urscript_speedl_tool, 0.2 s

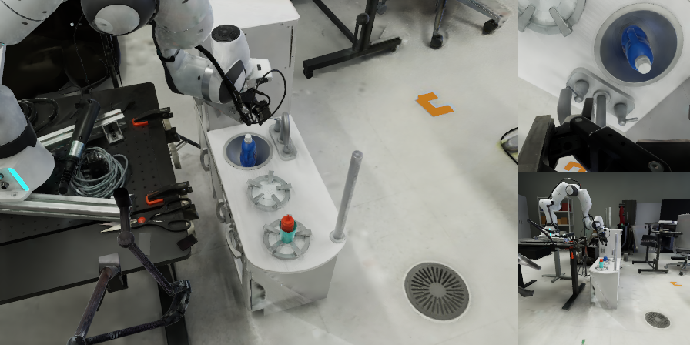R -21 1005 1035, 15 97 19, -80 0 60, 87. Camera 1202, 0 77 63, 100 -1 0

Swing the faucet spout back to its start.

halt
